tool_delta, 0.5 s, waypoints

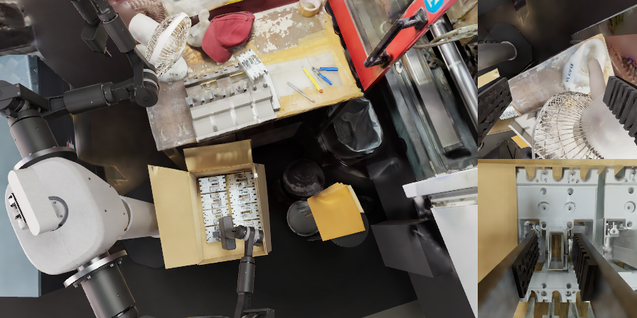R -86 1592 -38, -33 94 -4, -14 -1 99, 30. L -456 1051 636, 0 100 -2, 18 2 98, 80. Camera 1342, 0 98 20, 100 0 0

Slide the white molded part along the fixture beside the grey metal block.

R525501434500500500549 L500500500500500500500
